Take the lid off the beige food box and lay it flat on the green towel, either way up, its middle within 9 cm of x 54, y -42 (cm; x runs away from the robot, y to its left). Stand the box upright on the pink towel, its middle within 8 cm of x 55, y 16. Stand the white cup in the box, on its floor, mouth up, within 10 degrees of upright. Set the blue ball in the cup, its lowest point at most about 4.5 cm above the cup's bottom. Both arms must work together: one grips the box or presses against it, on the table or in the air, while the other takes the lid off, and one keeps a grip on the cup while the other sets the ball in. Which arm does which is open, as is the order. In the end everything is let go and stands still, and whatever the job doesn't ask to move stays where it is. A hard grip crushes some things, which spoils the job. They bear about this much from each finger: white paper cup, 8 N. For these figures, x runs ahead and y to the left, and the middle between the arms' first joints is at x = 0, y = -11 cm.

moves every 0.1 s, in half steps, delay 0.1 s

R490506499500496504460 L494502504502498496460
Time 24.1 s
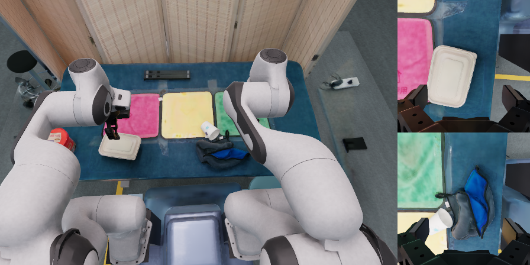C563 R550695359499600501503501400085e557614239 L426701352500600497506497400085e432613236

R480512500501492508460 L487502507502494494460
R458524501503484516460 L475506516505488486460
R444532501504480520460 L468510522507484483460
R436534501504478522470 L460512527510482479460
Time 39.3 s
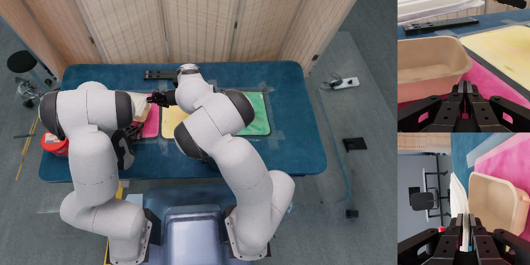C563 R441736411407535513534594495007e513631318 L431762390545535582588500452001e433625324

R502476500 L496478476
R502502500 L497476484
R500500502 L496474478
R500492504 L496476478
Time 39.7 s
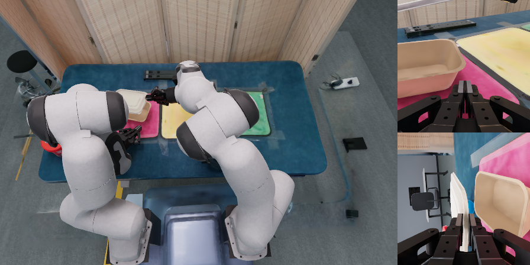C563 R441732410407535513535594495007e514629316 L430758384545534583588500452001e431621319

R500492504 L497484484
R500494502 L497488488
R500494502 L497490490
R500494502 L497490490
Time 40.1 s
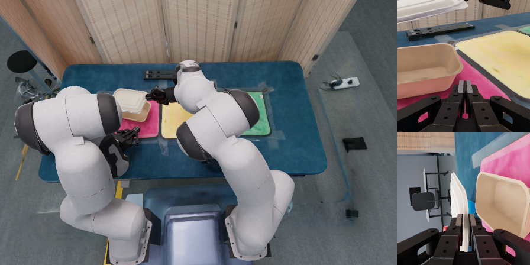C563 R441731411407535513535594495007e515629316 L429754381545534582588500452001e429617313

R500494502 L499488490
R500496502 L499488490
L499492492
L498498496
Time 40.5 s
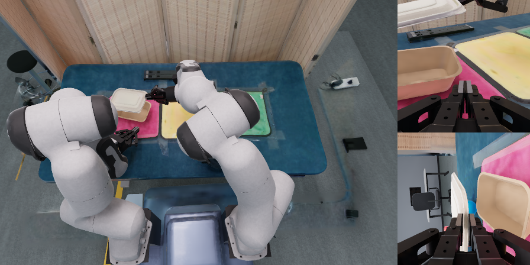C563 R441730411407535513534594495007e515628316 L429752379545534582588500452001e428615310

hold
hold
hold
R516498501 L490488501498502502540
R530500502 L482476505496504504540
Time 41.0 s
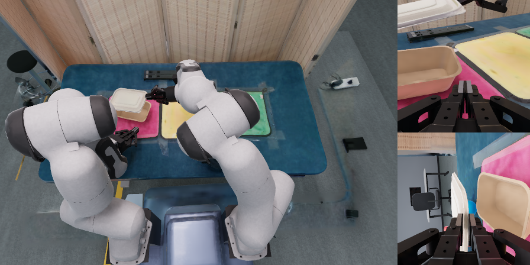C563 R442730411407535513535594495007e515628316 L428752379545534582587500452003e427614308

R552498504 L467456507494504505540
R562498503 L463448507492506505540
R570498504 L457448507489506507540
R566498501 L455454508489506509540
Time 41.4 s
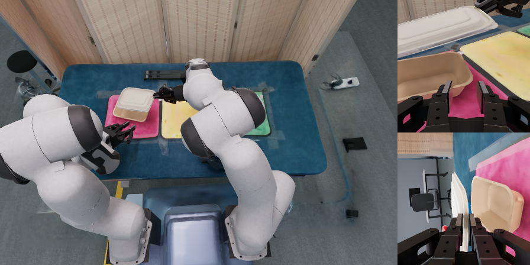C563 R453730412407535514535594495007e518627317 L421743381546540579586502449033e423610295

R566498503 L455462508489508509540
R566498503 L457464509487508509539
R568498503 L449478510485508511531
R568498503 L449488512485510513523
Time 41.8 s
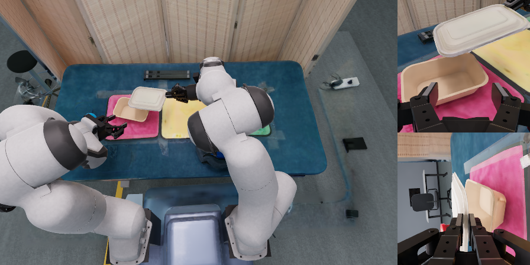C563 R467730414407535514535594495006e523626319 L411735383547550573583504444066e419607284

R566498503 L447500514483510513515
R566498503e533494513 L443500515483510513506
R566498501e535494513 L445498516483510513500
R568496503 L443500511483510513500
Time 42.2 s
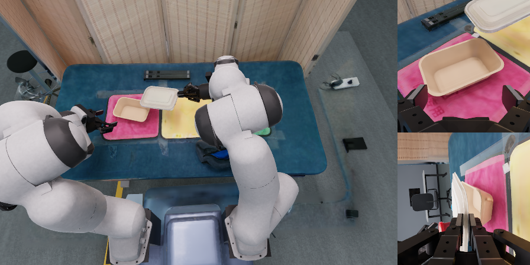C563 R481730415407535514535594495006e528625321 L400734386546563563578506437085e419607285

R568498503502500502494 L443502513483510515500
R566500503 L443502513483510513500
R566502503 L443502515483510513500
R566502505500500502494 L445502514483512513500
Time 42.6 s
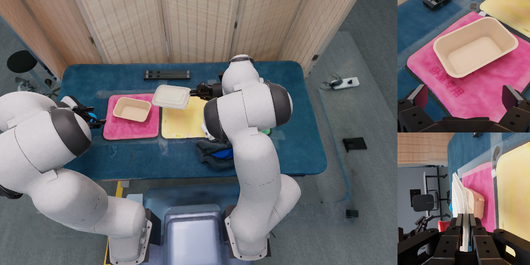C563 R496730416407535514534594495006e533625324 L387734388543574552572506431085e419609291

R566504507 L445502516483510513500
R566508507500500500494 L445500516483510513500
R566512507 L443500513483510515500
R564512505500500498494 L443500513483510513500
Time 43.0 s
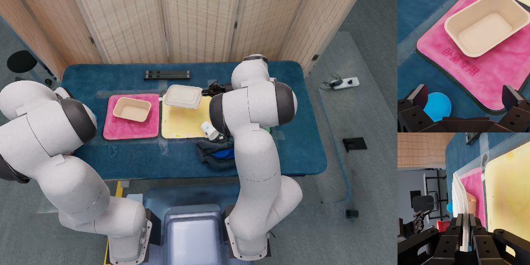C563 R510731417408535515535594494006e537626327 L375734391537584539566505425085e420611300

R566514505e528512522 L445502514483510513500
R566514507e530514525 L443504513483510513500
R566514507500498500494 L453506514485508511500
R564518507 L461508513487508509500
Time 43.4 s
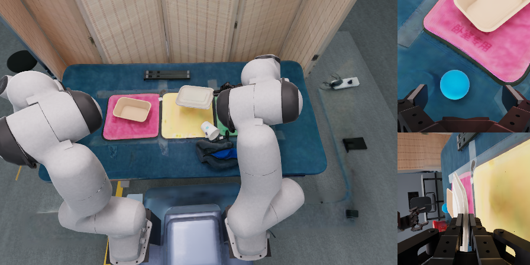C563 R525734419408536516536593494006e542629332 L363734394531591526560503420085e420616309

R560518507500498498494 L471518510489506507500
R566516507 L479524512491504507500
R568516507500500498494 L491532511494504504500
R566516507 L499536510
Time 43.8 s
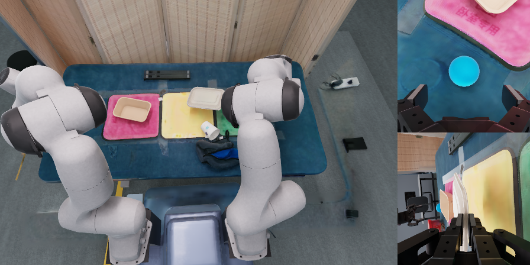C563 R536737420409538515537592494006e545633336 L357737396527594519556501417085e419620316

R562516507500500498494 L503538508
R564516507e536522521 L507538509
R566516507500498498494e541522519 L509536509
R566516507 L509534509
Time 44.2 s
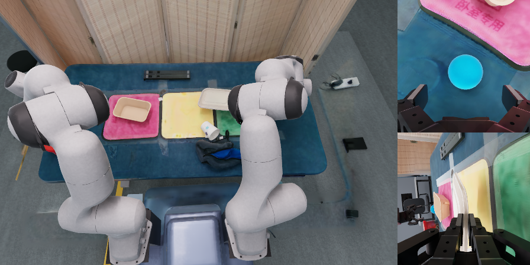C563 R552741422410540516540592493006e551639341 L358746398526595517555500417085e419623321

R566518507500500498494 L506526504
R564518507 L504518504
R564516505 L502510504
R566514507500498500494 L502506504
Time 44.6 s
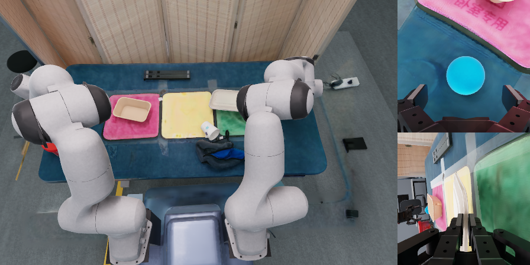C563 R566745423411542516541591492006e559644345 L359750398526595517555500417085e419625323

R566520507 L502504502
R564518507500498498494
R562524507500500496494e546530508
R556524506e544528506
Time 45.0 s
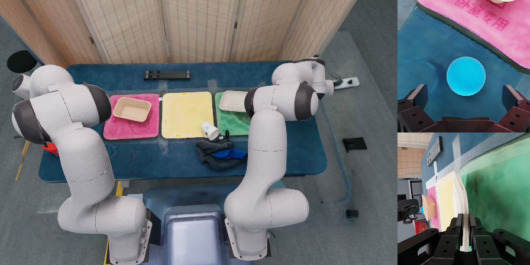C563 R580749424412544516543590492006e566651348 L359751398526595517556500417085e419626324

R534516505
R518524501498498498494
R508532503498498494494
R508532503500500494494
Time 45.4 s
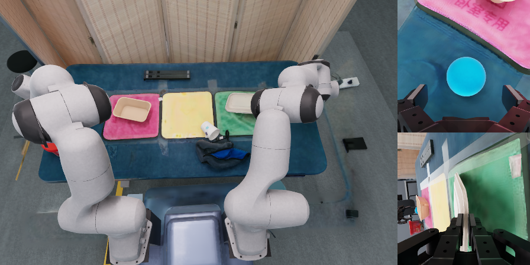C563 R587753425413546515545589492006e571655349 L359751399526595518556500417085e419626324

R508530499500500496494
R506526498500500496494
R506522500
R504520500500500496494
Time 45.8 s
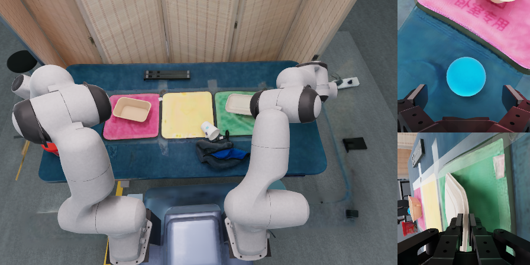C563 R588758425414549515548587491007e571658350 L359751399526595518556500417085e419626324

R504520500
R504522500500500496493
R504522500
R502516502
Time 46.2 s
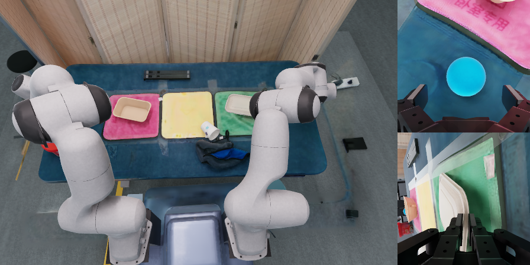C563 R589761424415551515550586491007e571659351 L359751399526595518556500417085e419626324

R502510502
R502506502
R502506502
R502506502
R502506502
R500504500
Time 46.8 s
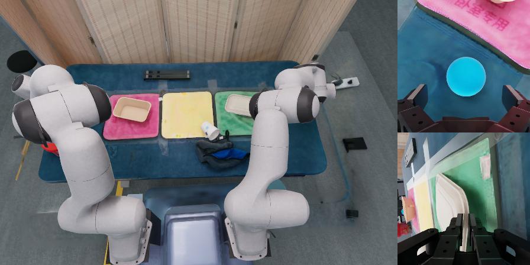C563 R589762425415551515550586491007e571660351 L359751399526595518556500417085e419626324

hold
hold
hold
R506494498500500498540 L500504502
R512488497500500498540 L502510502
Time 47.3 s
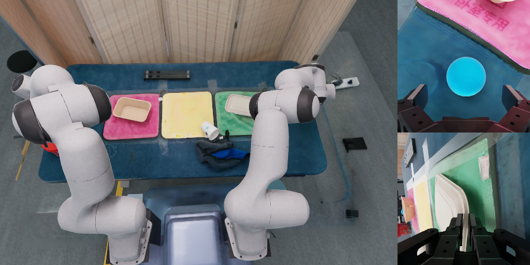C563 R589763425415551515550586491008e571660351 L359751399526595518556500417085e419626324

R523474494500500498540 L506522504
R527460492500500502540 L508532505
R519456487494506500540 L509538507
R507458485490512497540 L509538507
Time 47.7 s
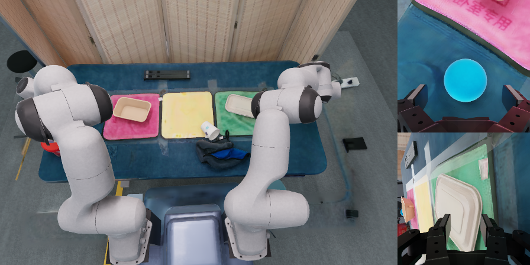C563 R594758424416552516551585490041e571657350 L361756399526595517556500417085e419628326

R480464480487520491540 L509534509
R464468477485526489530 L509532507
R456468474483528487521 L506524504
R458468475483530487512 L504516504
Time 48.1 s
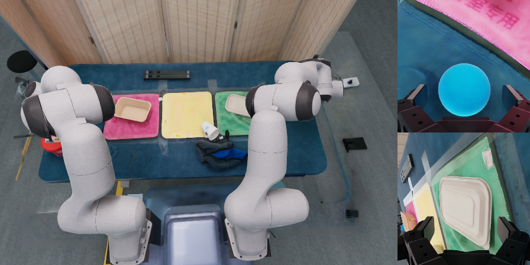C563 R592752420423560523554580473078e564645345 L363764400526595517556500417085e419631329

R462466477483530487500 L500504504
R460468475485530489500e453424434
R460468475483530489500e462428429
R462468473483530487500
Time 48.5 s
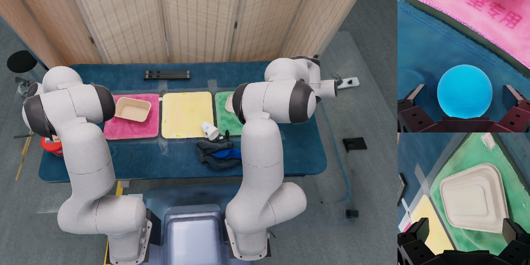C563 R584746416436571531553569452085e551630334 L363765400526595518556500417085e418632330

R460468475483528487500
R458470475483528489500
R460470473481528488500
R462468471483530489500
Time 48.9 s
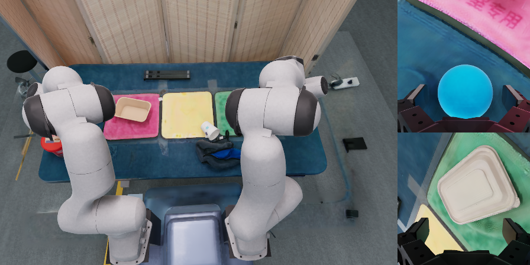C563 R577740412451581534547557433085e546618319 L363765401526595518556500417085e418632330

R456476470481530490500
R455484466480528494500
R453494466478528498500
R449498466478530504500
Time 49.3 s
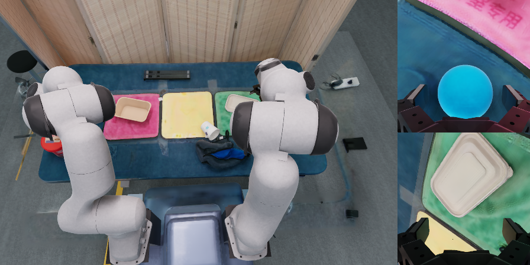C563 R569736406464588531534544416085e549611304 L363765401526595518556500417085e418632330

R449504462478528504500
R449504464478528504500e569490459
R447504464478530504500
R451504464478528504500
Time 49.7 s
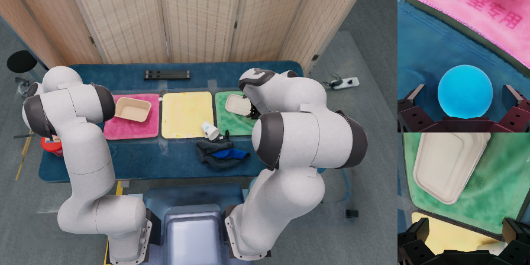C563 R558736400468592525512530405085e559608295 L363765401526595518555500417085e418632330

R449506464478528502500
R447504464478530502500
R449504464480530502500
R449504464480530504500
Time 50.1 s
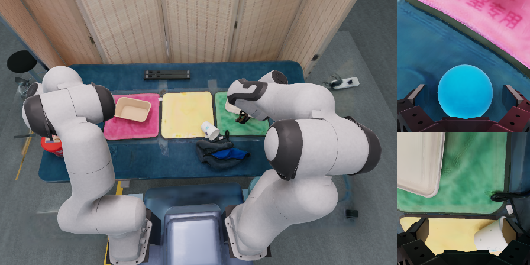C563 R547737393471594517490515402085e564607291 L363765401526595518556500417085e418632330

R455506462486532505500
R455506462490532503500
R455506460494534504500
R457506460494536504500
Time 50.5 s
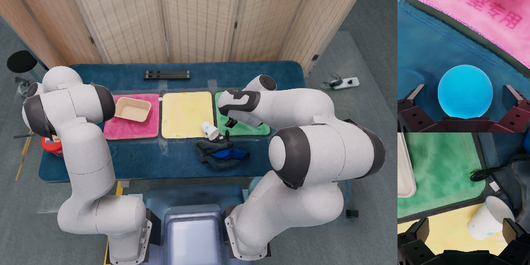C563 R537738386472595515466505406085e565607288 L363765401526595518556500417085e418632330

R459506463496536504500
R459506461498536502500
R461512465498534502500
R464516471498530502500
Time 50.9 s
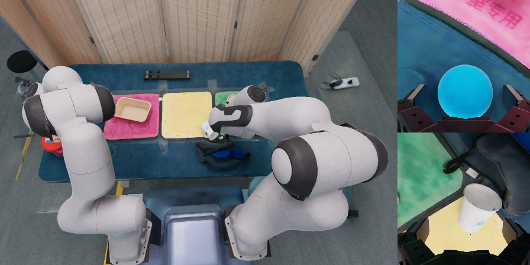C563 R530739380474595519445502417085e565606285 L363765401526595518556500417085e418632330

R479512484498518502500
R488516495498512500500
R492522499498512502500
R488526499498510500500
